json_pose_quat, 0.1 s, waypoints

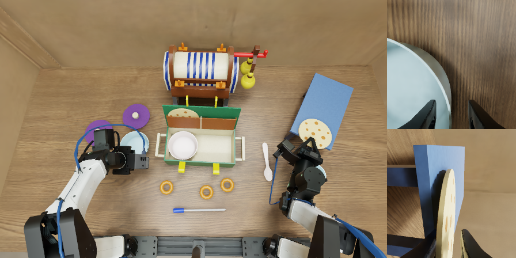R 351 -386 147, 88 -46 -16, 13 -10 99, 17. L 309 264 44, 21 -17 -96, -98 0 -21, 27. Camera 148 -5 869, 33 3 -94, 0 -100 -3
{"right": {"position": [0.351, -0.386, 0.147], "rotation": [0.550, 0.656, 0.387, 0.343], "gripper": 0.017}, "left": {"position": [0.309, 0.264, 0.044], "rotation": [0.014, -0.692, 0.709, -0.136], "gripper": 0.027}}

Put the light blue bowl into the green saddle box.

{"right": {"position": [0.346, -0.391, 0.144], "rotation": [0.556, 0.654, 0.390, 0.334], "gripper": 0.016}, "left": {"position": [0.308, 0.263, 0.041], "rotation": [0.012, -0.693, 0.709, -0.134]}}
